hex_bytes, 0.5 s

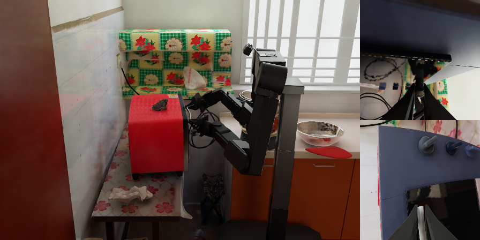R 46 654 2014, -77 46 44, 47 88 -8, 10. L 57 662 1791, -77 -4 63, -3 -99 -10, 11. Camera 949, 0 34 94, 100 0 0

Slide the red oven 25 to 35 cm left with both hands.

7AB7EE7E38187EF80FFFF84880A7E280C7FB7FCFFF
